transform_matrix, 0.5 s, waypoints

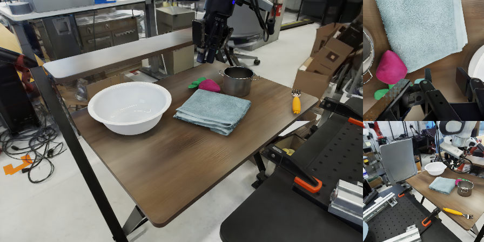R 637 39 139, -1 31 -95, -6 95 31, 38. Camera 212 476 374, 62 -51 -59, -64 -77 -1
matrix: -0.998 -0.056 -0.007 0.637 -0.056 0.951 0.306 0.039 -0.011 0.305 -0.952 0.139; gripper: 0.038

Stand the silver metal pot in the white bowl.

matrix: -0.973 -0.232 -0.007 0.612 -0.232 0.970 0.070 -0.031 -0.010 0.070 -0.998 0.159
